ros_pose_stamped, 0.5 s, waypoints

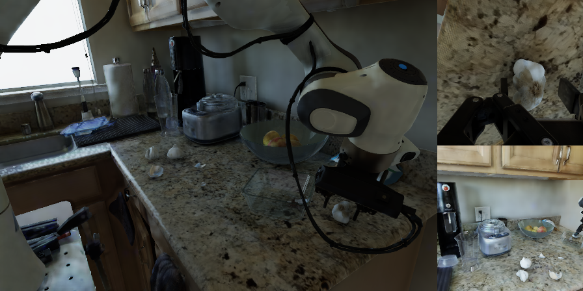R 633 -201 27, 19 29 -94, -39 90 20, 60. Camera 118 -491 405, 52 78 -36, 82 -57 -6
pose: {position: {x: 0.6333, y: -0.2006, z: 0.0266}, orientation: {x: -0.185, y: 0.967, z: 0.125, w: 0.123}}
gripper: {position: 0.0596}

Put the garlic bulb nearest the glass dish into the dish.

pose: {position: {x: 0.6360, y: -0.2021, z: 0.0249}, orientation: {x: -0.175, y: 0.970, z: 0.115, w: 0.122}}
gripper: {position: 0.0000}
